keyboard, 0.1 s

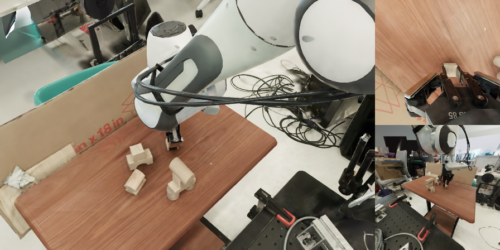R -41 709 567, -1 100 1, 21 1 -98, 28. Camera 736, 0 75 66, 100 0 0

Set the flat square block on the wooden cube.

> a8 r12 s4 q2 x28
